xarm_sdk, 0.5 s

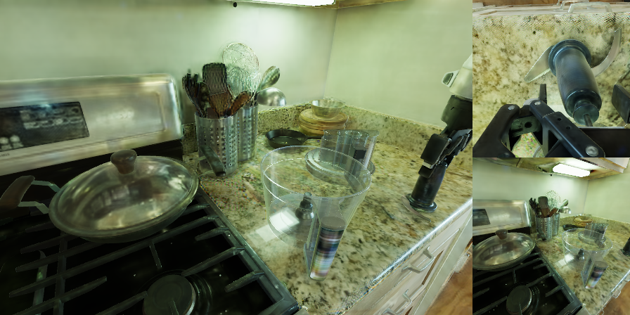R 388 -104 99, 10 0 -99, 0 100 0, 69. Camera 199 506 366, 78 -42 -45, -48 -88 -1
arm.set_servo_cartesian([388.1, -103.6, 98.7, -179.9, 5.8, 180.0])
arm.set_gripper_position(673)

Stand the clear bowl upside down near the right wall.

arm.set_servo_cartesian([370.0, -35.0, 206.3, -179.7, 7.5, 173.8])
arm.set_gripper_position(601)
